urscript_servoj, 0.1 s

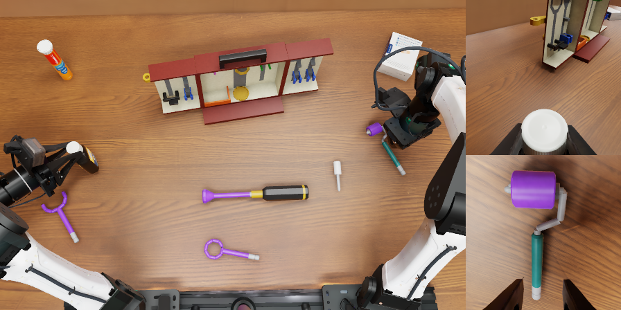R joints -15 116 85 -63 3 -42, 349 -354 64, -6 -4 -100, 46 -89 0, 31. L joints 50 122 71 -62 73 110, 325 383 110, 65 -72 -26, -73 -68 7, 28. Camera 31 36 919, 32 -1 -95, -3 -100 0
servoj([-0.2623, 2.0314, 1.4814, -1.0997, 0.0567, -0.7405]) # right
rq_move(173) # right
servoj([0.8767, 2.1286, 1.2448, -1.0873, 1.2813, 1.9130]) # left
rq_move(181) # left

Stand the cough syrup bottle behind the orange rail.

rq_move(170) # right
servoj([0.7995, 1.7388, 0.8753, -0.3676, 1.2787, 1.3365]) # left
rq_move(255) # left
